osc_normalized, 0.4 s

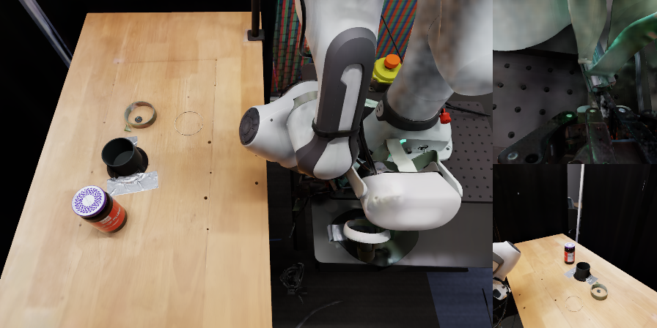R 105 111 12, -71 -10 -69, -15 99 2, 9. Camera 326 463 725, 4 -45 -89, -100 -7 -1

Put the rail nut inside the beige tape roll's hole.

[0.233, -0.014, 0.254, 0.000, 0.000, 0.000, 1.00]
